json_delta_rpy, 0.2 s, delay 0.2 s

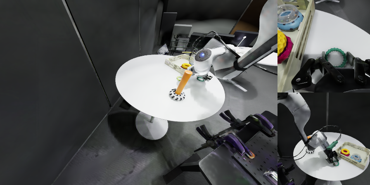R 577 -223 16, 11 -69 -71, -99 -15 0, 62. Camera 278 509 437, 63 -29 -72, -42 -91 1

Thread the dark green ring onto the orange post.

{"arm": {"position": {"x": 0.2, "y": 15.5, "z": 40.0}, "grip": 0.26}}
